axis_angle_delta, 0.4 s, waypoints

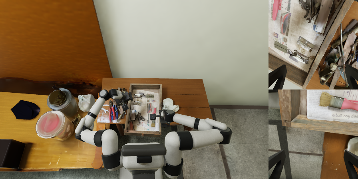R 286 -179 163, -5 1 -100, 100 -1 -5, 89. L 447 102 201, 6 -31 -95, -26 91 -32, 89. Camera -106 23 1278, 53 1 -85, -2 -100 -3

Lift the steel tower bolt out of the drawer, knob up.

left position: -3.7 -5.3 -4.7; rotation: 0.80 0.11 -0.59 19.9
